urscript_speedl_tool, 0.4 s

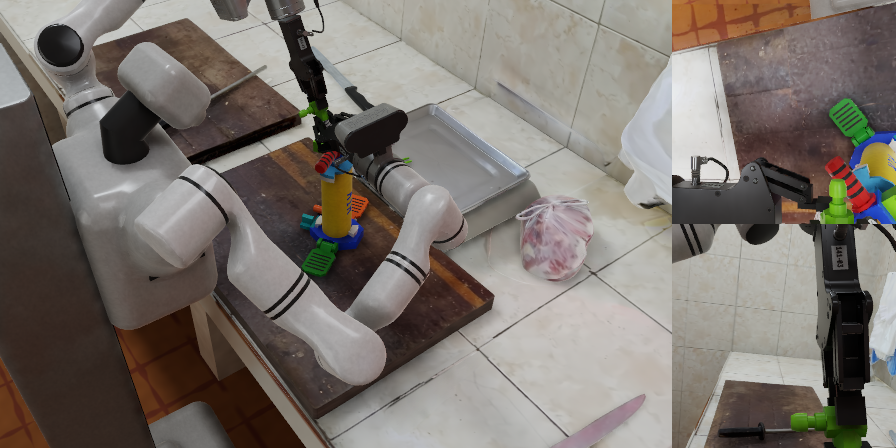R -18 660 959, -48 12 87, 85 -15 50, 17. L -30 629 971, 31 92 -25, -41 37 83, 29. Camera 1010, 0 68 73, 100 0 0

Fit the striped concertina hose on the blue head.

speedl(in_tool([0.000, 0.000, 0.000, 0.00, 0.00, 0.00]), a=5) # right
rq_move(239) # right
speedl(in_tool([-0.001, 0.001, 0.021, 0.00, 0.00, 0.00]), a=5) # left
rq_move(134) # left
